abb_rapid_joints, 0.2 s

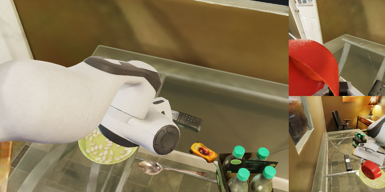R joints -44 45 50 -127 33 137 -86, 482 180 97, -21 81 -55, 97 24 -2, 3. Camera 423 -406 801, 13 66 -74, 98 -19 0
MoveAbsJ [-44.4,44.8,50.2,-126.8,33.3,137.5,-86.2], vmax, fine, tool0;
g_MoveTo 3.1;

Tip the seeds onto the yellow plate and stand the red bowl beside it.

MoveAbsJ [-36.0,34.9,45.0,-128.0,26.1,138.8,-74.6], vmax, fine, tool0;
g_MoveTo 0.0;
